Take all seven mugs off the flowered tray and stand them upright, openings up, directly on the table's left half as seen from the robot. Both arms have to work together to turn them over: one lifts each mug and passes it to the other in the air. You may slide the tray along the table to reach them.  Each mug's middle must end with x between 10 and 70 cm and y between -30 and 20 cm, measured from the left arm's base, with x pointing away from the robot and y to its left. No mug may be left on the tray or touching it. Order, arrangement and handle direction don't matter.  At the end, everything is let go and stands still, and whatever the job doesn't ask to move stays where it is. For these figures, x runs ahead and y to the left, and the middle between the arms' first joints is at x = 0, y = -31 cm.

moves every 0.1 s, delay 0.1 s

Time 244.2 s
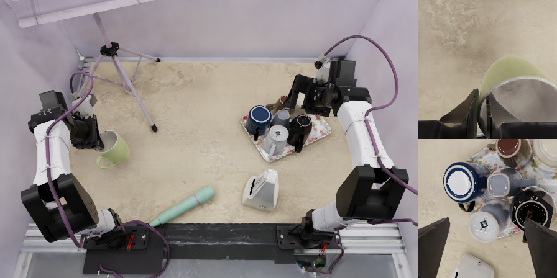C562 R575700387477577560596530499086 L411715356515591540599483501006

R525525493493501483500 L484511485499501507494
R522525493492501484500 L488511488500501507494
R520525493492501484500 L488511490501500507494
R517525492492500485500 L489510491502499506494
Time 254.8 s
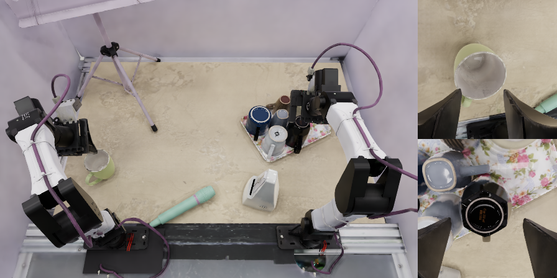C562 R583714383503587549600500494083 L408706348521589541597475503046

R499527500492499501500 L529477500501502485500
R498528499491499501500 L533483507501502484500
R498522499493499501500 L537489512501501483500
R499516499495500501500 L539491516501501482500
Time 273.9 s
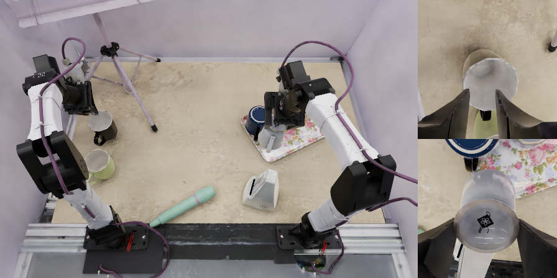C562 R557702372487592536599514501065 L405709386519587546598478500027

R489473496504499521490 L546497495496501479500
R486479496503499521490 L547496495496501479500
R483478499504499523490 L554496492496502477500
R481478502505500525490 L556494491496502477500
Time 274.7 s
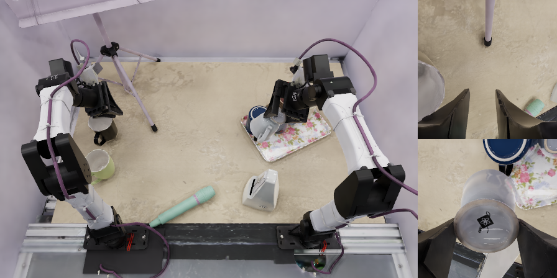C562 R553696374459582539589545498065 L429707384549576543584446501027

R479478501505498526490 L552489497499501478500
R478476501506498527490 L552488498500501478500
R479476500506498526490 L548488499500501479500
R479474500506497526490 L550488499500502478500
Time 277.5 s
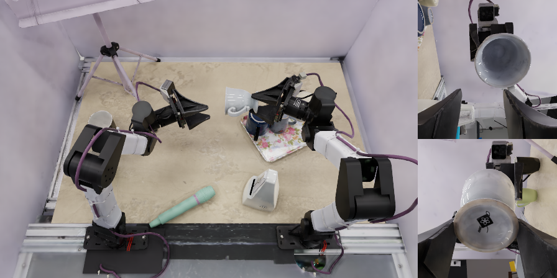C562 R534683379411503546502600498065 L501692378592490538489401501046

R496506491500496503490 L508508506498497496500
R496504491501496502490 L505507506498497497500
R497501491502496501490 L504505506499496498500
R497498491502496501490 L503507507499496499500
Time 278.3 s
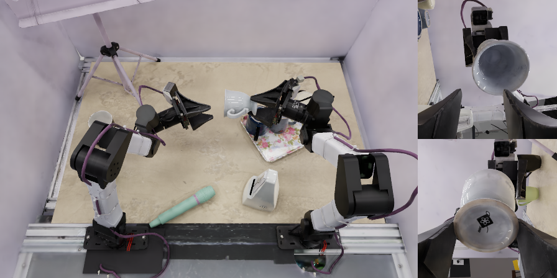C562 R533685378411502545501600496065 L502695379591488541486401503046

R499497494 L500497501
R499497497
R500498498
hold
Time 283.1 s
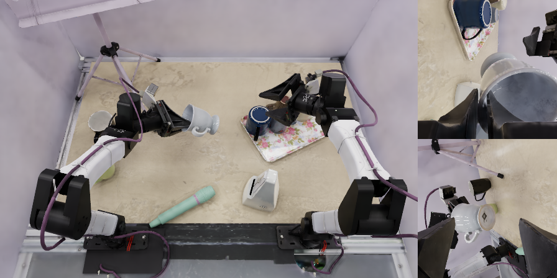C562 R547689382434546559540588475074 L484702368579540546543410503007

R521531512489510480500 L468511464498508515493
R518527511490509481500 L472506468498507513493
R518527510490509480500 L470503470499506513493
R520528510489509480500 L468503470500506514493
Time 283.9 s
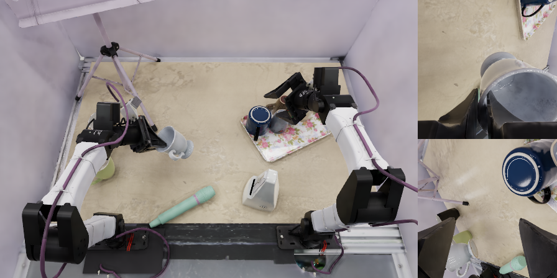C562 R555698388462571560558568455074 L463710354562567542573431503007

R520525508490509480500 L471504472499504513493
R523526508489510479500 L470505472498504513493
R521524507490509481500 L474504474498503511493
R522525508489509480500 L472505473498503512493
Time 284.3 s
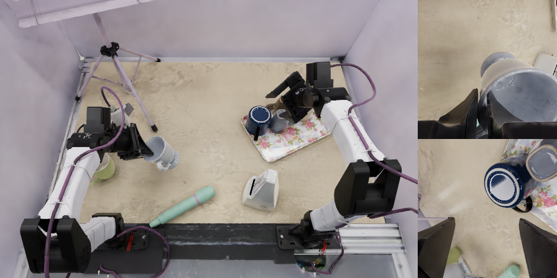C562 R558702390478579557564556447074 L452713348549577541584446502007

R524526507489510479500 L471506472499503513493
R522523507490510481500 L475506475499502511493
R522523505489510481500 L474508474498502512493
R522522504489511481500 L477511474497502511493
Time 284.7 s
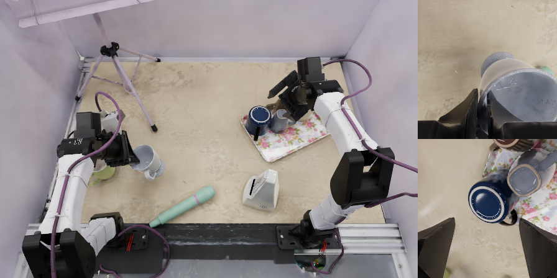C562 R562707393494585553567542440074 L443714343535583543592461500007

R521520505490511482500 L477514474496502510493
R518517502491509485500 L486513478495501506493
R517516499491509486500 L491516479495501505493
R516513499492508487500 L495517481495501504493
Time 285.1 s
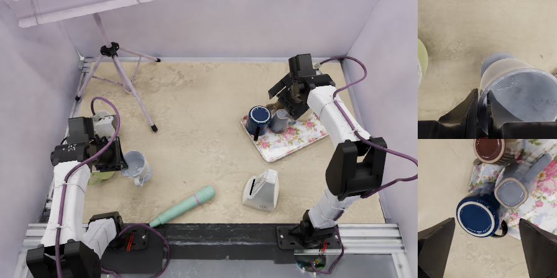C562 R565710395508587548568531433074 L435715339523587543597475499007

R515512500492508487500 L496518482495501504493
R514513499492507488500 L497516484496501503493
R514513498492507489500 L499515486496500501493
R513512497493506490500 L501514487496500500493
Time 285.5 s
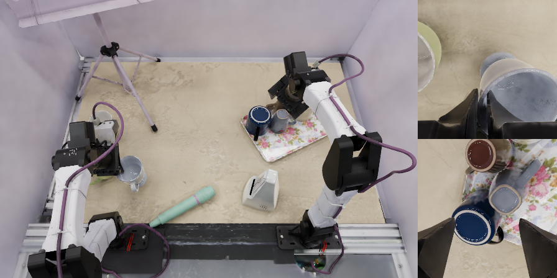C562 R567711396517588545567524429074 L432718337515589542599483499007

R512511497493506490500 L501513488496500500493
R511510498493506490500 L501513489497500500493
R511511498493506490500 L501514489497500500493
R511511497494505491500 L504512490497501498493
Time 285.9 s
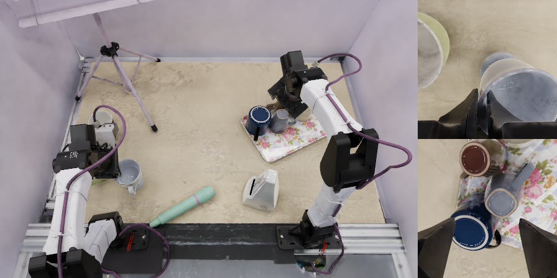C562 R567712396522588543565519427074 L429720335511591541599489500007

R511510496494504492500 L506510493498501497493
R510508496495503493500 L507508495498501496493
R509508496495503494500 L508508495498500495493
R508508497495502495500 L508508495498500495493
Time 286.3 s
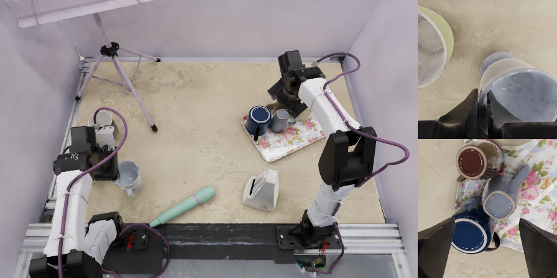C562 R568712396525587541565517425074 L429721334509591541600491500007

R507508497496502496500 L508508495498500495493
R505505498497501497500 L508506496498500495493
R503501498 L507502499500500495493
L507500500501500496493
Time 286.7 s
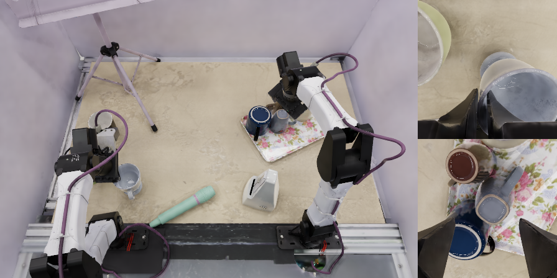C562 R570715395529588538564511424074 L429723333510592539599489500007

L505500500500500496493
L504500501
hold
hold
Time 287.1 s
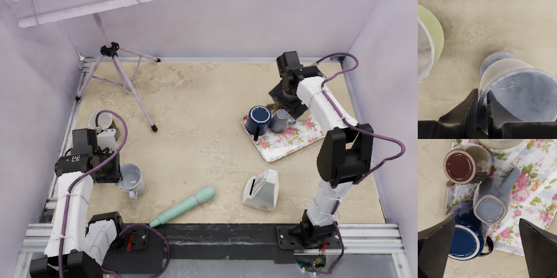C562 R570714395530588537564511424074 L431723333513591539599486499007

hold
hold
hold
hold
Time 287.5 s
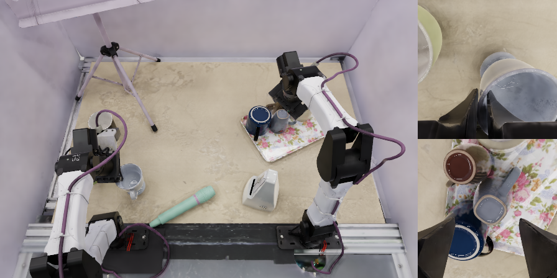C562 R570714395530588537564511424074 L431723333514591539599485499007

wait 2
R499506500499500500500 L499503500502500501493
R498512500497500500500 L500508500504500501493
R497520499495500499500 L500513499505500502493
R497527498493500499500 L501517498505500502493
R497530498492500499500 L500515499503500501493
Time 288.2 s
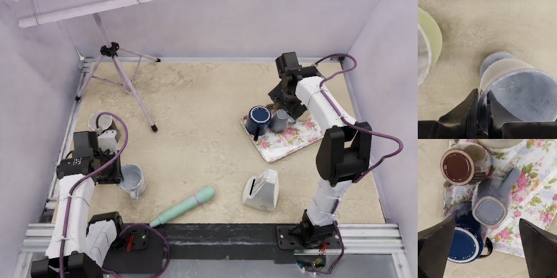C562 R570718395530589534564507424074 L431726332513590542599486499007

R498529498492500498500 L499512501
R499526498493500499500 L498509502
R499522498494500499500 L499509501500499501493
R499515499496500499500 L499509500
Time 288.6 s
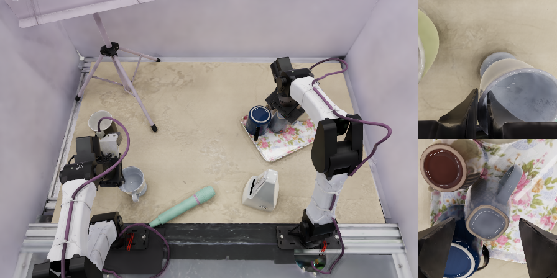C562 R570726394532591527564500423074 L431728333513589543599486499007

R499510499 L499509499
R499506500499500500460 L498508499500500501521
R499503500500500500460 L498506499500500501521
R499503500500500500460 L498505499499500501518
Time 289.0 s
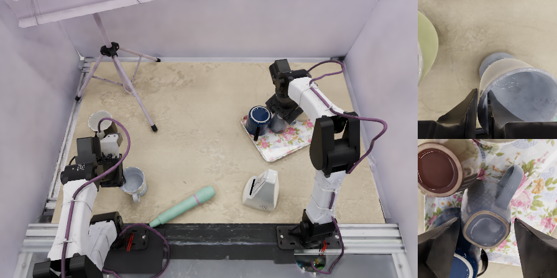C562 R570728394532591525564499423057 L431729334513589544599486499026

R499503500500500500460 L499506496
R499503500500500500460 L499507495497500502500
R499503500500500500460 L498506495
R499503500 L498505495
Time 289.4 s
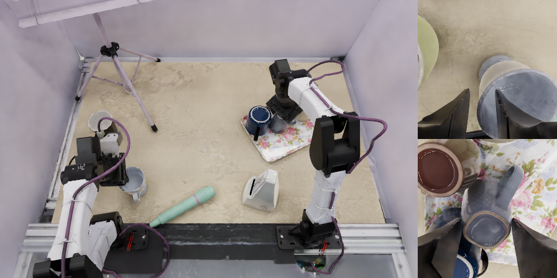C562 R570728394532591525564499423057 L432730334514589544599485498027

R502497489495500499490 L497497496
R504492478490500498490 L497489497
R503474477489499498490 L498472498
R501456480490499499490 L498456498
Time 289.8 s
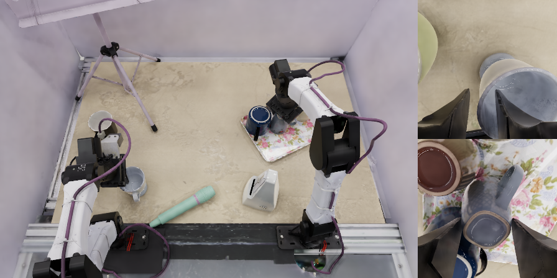C562 R570727392533592522564495423057 L431729333513589543599486499027

R496446491496497503490 L499454500500500498500
R493445496499496507490 L501465497499500495500
R490451496500494510490 L503480492495500492500
R491467493498494508490 L504488491495501493500
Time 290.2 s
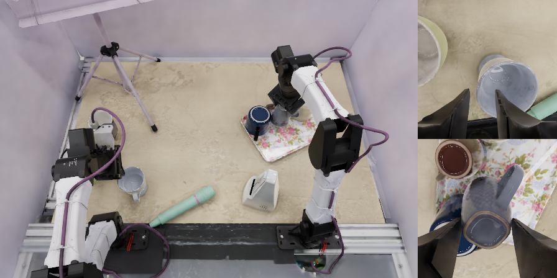C562 R568711394530592525565499424057 L431717335514588546599485500027

R491466492499493512490 L508488497497502490500
R491464491501492515490 L513489502499503487500
R492457492503491516490 L514489505500502486500
R490455490507490519490 L522486512500503482500
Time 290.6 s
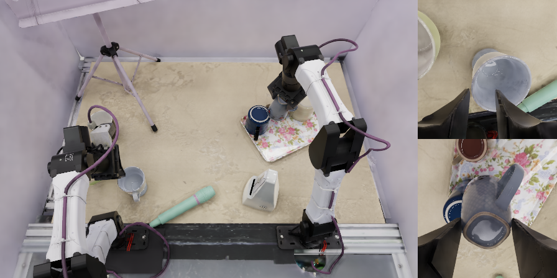C562 R564704395519594527568507427057 L433717334521588543597476501027

R487452487509488522490 L529483518501503480500
R479459482512486524490 L535480525502502477500
R473466481514486526490 L539478530503501476500
R468476482515485527490 L542477532504500475500
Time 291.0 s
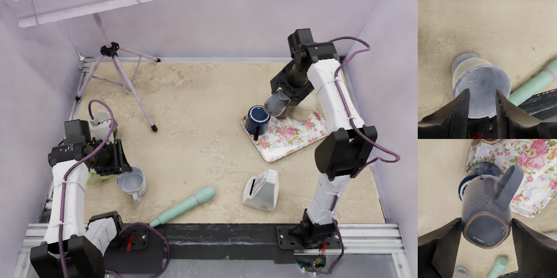C562 R561697391500594533570524433057 L440717339537585538591459502027

R466479488516485528490 L542474534505500474500
R464479493518485528490 L541472536505499474500
R463477495519485529490 L541472536505499474500
R464474495520485529490 L541471536505500474500
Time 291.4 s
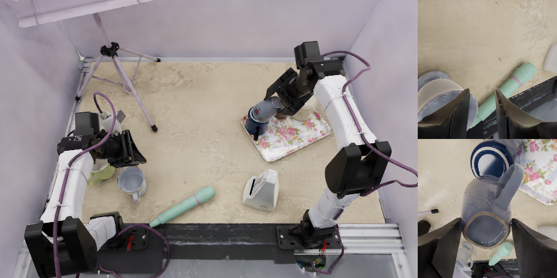C562 R552698385476589539568544442057 L451714346554575538580440504027

R464472495521485530490 L542471536505500474500
R464471494522486530490 L541472536504500473500
R463470493522486531490 L541472535504500473500
R463468493521486531490 L540473533504501473500
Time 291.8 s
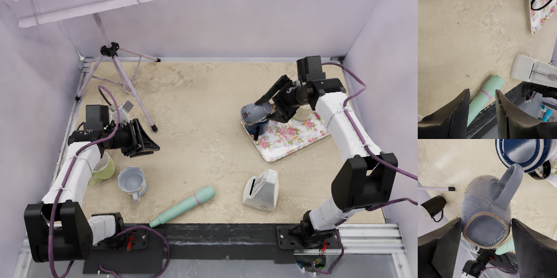C562 R544699382453577544561564453057 L462710356568561540566425504027

R463466494521486532490 L540475531503501473500
R464465493521485532490 L540477529502501473519
R464466490521485532490 L540476530502501473519
R464464488522484531490 L539474530503501473514
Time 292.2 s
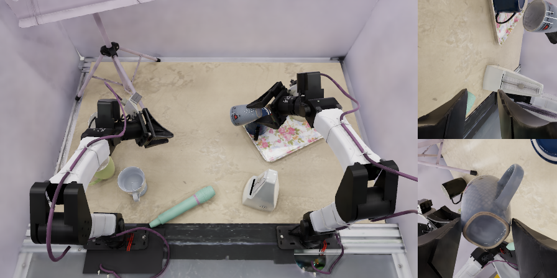C562 R536700380434559547547581464056 L473708364579545541547412506045

R463462486523484531490 L538473530504501474500
R471460489521486525490 L527475522505502480500
R475459488520486523490 L523474519506502482500
R478459489520487521490 L520474516506501483500
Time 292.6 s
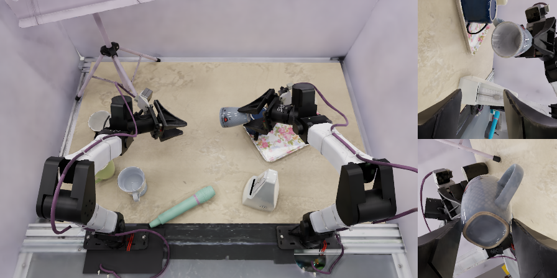C562 R528700378421540547531592475056 L482705372586529542529405507046

R480466487518487520490 L520478515505502484500
R483473486515488516490 L517484509504502487500
R487473490514490516490 L513484508504502488500
R489474493514491515490 L511484507505501488500
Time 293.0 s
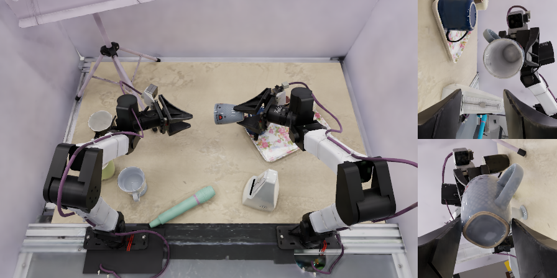C562 R523695377414524546519597485056 L487702376589518542517402506046

R491476493514492515490 L511485507504501489500
R491476493514493514490 L510488505503502490500
R493477492513493512490 L507488504504501492500
R495480493511494510490 L506488504504501492500
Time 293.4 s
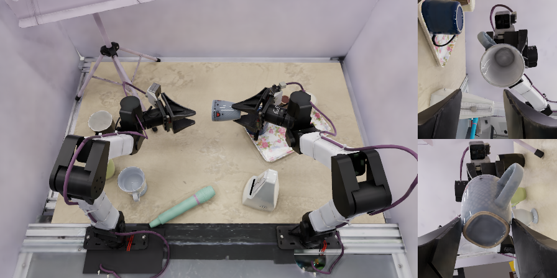C562 R521694378412512546508599490056 L490701378590510542508400506046

R496485493509495508490 L506490503504501493500
R497490493507496507490 L506491503503501494500
R497492492506496505490 L504492502503501496500
R498490492506496504490 L502492501503500497500
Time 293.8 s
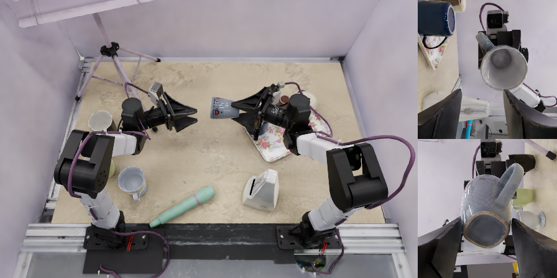C562 R520693379411506545503600492056 L491700379591505541503400506046

R499488492507497503490 L501493501504500498500
R500489492507497502490 L501495501503500499500
R500491492506497502490 L501497501
R500491492506497501490 L501498501
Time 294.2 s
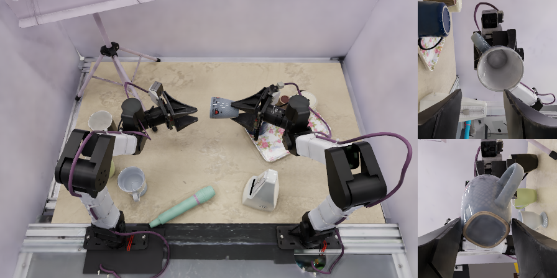C562 R520693378411504545501600493056 L491699379591503541501400504046

R500491493506497501490 L501498501
R500492494505497501490 L501499501
R500493495504498501490
R501495497
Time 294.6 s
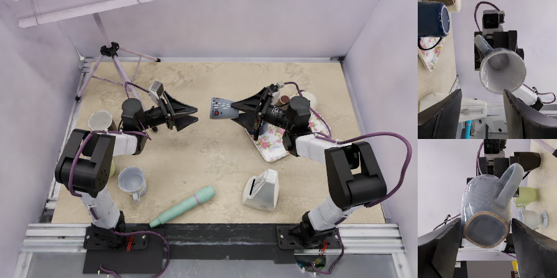C562 R520691377410502543500600497056 L491699379591502541501400503046

R501497499 L500499502
R501497500 L500498502
R501498500 L500498502
R501498500 L500498502
